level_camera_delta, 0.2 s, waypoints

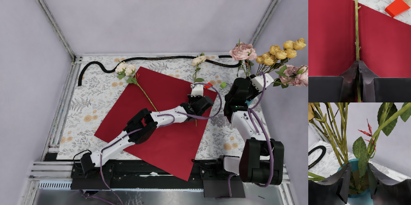R 452 714 490, 85 7 53, 51 16 -84, 26. L 215 929 543, 16 46 87, 98 -14 -11, 3. Camera 950, -2 87 50, 100 3 0

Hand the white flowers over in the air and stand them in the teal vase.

R420490450502501500501 L480450500495503509497
